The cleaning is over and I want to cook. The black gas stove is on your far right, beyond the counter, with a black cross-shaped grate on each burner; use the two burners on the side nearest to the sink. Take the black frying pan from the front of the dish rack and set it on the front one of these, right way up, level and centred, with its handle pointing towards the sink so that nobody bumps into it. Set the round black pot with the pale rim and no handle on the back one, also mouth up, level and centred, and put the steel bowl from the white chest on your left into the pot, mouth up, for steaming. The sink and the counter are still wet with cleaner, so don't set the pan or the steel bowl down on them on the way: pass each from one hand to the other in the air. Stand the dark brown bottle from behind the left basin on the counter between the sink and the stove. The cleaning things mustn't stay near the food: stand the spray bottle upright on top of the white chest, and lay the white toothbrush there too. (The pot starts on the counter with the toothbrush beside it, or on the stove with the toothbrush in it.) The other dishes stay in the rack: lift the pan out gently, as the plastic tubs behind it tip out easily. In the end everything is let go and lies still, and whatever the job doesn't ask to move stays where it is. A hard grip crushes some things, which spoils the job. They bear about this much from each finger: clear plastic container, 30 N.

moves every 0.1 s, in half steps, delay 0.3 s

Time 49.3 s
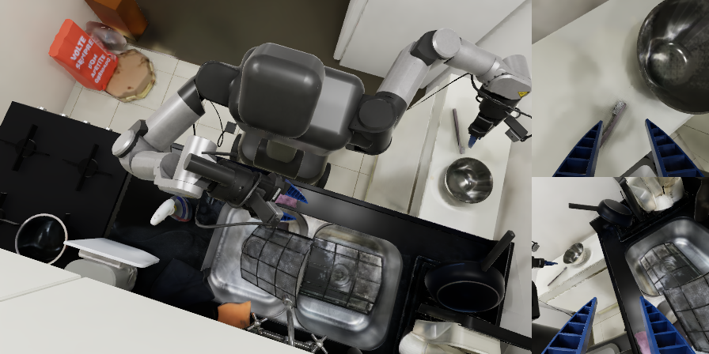C581 R523690259581552472448542426049e418692296 L689756322517587454428479434049e614686366

L501496497
hold
hold
hold
L511532478e514518488
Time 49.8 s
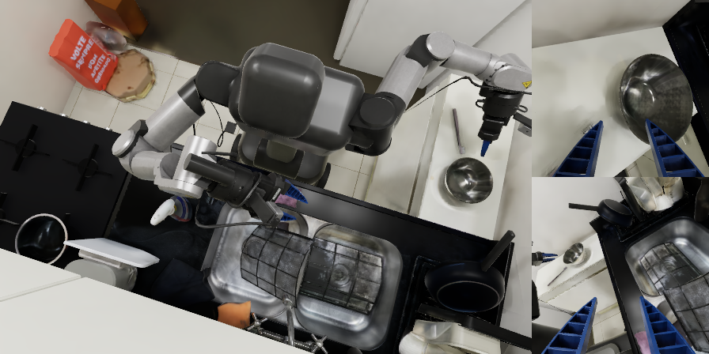C581 R523690259581552472448542426049e418692296 L690751314519577439443458430049e615692365

L527592434e538550461
L526608419e542558451
L507558450e521532472
L500514488
hold
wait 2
